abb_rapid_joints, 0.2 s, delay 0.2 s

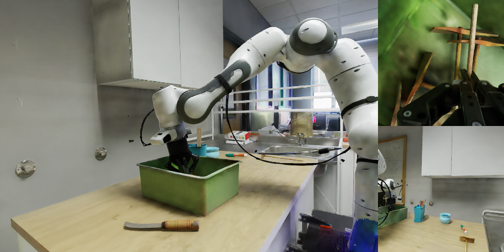R joints -14 22 37 -108 -27 113 -88, 554 154 42, -9 -24 -97, -82 -53 21, 6. Camera 75 786 292, 59 -81 -6, -81 -59 -4
MoveAbsJ [-13.8,22.0,37.1,-108.4,-26.7,113.3,-88.3], vmax, fine, tool0;
g_MoveTo 6.2;

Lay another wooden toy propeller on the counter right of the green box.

MoveAbsJ [-14.8,18.8,37.9,-107.3,-24.3,110.2,-90.7], vmax, fine, tool0;
g_MoveTo 0.0;
